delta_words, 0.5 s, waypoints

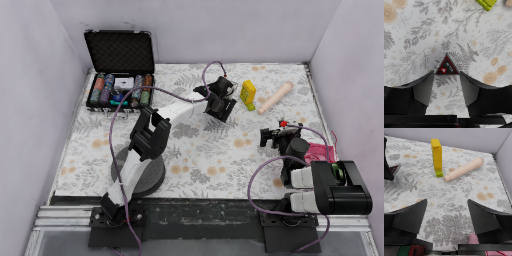R 312 848 501, -11 15 98, 99 -9 13, 91. L 99 886 594, 31 84 44, 83 -2 -56, 58. Camera 943, -1 86 51, 100 2 0

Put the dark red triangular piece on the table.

R right 0 L right 9 down 36 tipnear 1 tipleft 2 close 12
